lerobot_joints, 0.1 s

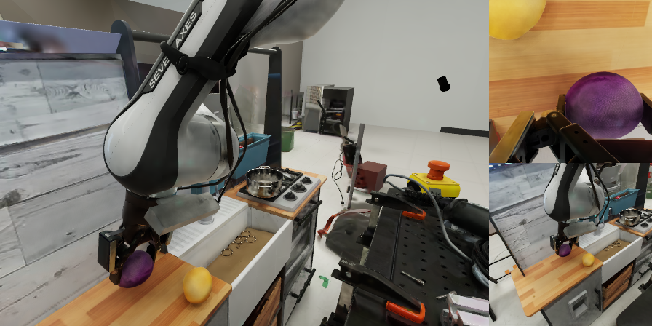R joints 17 64 4 -85 19 161 -3, 687 264 192, 16 24 -96, -9 97 22, 71. Camera 299 455 542, 55 -76 -34, -81 -58 0
{"j1.pos": 16.6, "j2.pos": 63.8, "j3.pos": 3.9, "j4.pos": -84.5, "j5.pos": 18.6, "j6.pos": 161.2, "j7.pos": -3.4, "grip.pos": 80}

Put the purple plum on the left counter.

{"j1.pos": 20.1, "j2.pos": 67.2, "j3.pos": 2.3, "j4.pos": -79.8, "j5.pos": 18.5, "j6.pos": 160.6, "j7.pos": 0.1, "grip.pos": 35}
